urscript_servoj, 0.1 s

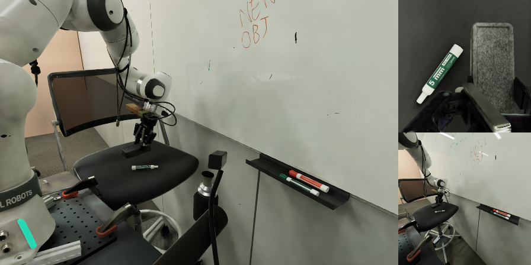R joints 24 46 3 -95 15 121 15, 494 316 -40, -41 10 -91, 1 99 10, 50. Camera -7 -585 395, 66 67 -35, 71 -70 0
servoj([0.4180, 0.8019, 0.0512, -1.6551, 0.2635, 2.1060, 0.2691])
rq_move(113)

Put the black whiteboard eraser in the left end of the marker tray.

servoj([0.2913, 0.5566, 0.1018, -1.9232, 0.4191, 2.1977, 0.1301])
rq_move(229)
